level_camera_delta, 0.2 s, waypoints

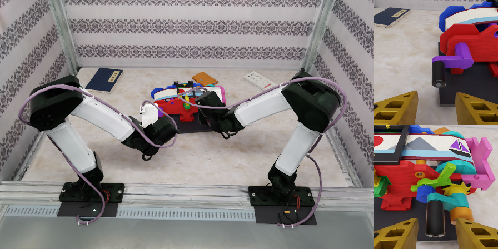R 84 714 822, -9 50 86, 99 0 10, 34. L -130 727 770, -10 36 93, 100 2 10, 33. Camera 820, 0 69 73, 100 0 0

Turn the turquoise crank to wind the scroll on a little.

R497500501498498500499 L500500500500500500501
